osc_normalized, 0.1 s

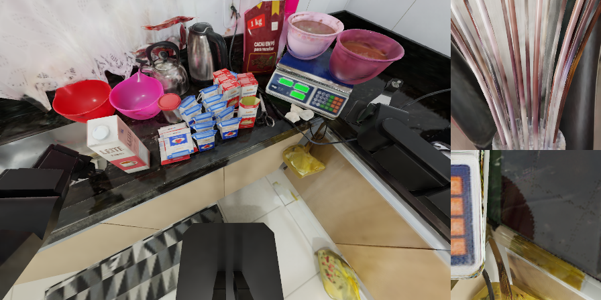R 582 -444 108, 64 -42 -64, -54 -84 1, 49. L 462 612 -128, 3 11 -99, 98 -18 1, 21. Base. Camera 218 25 503, 50 0 -87, -1 -100 0

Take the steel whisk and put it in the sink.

[0.000, 0.000, 0.000, 0.000, 0.000, 0.000, 0.03, -0.002, 0.000, -0.002, 0.000, 0.000, 0.000, 1.00, 0.000, 0.000, 0.000]
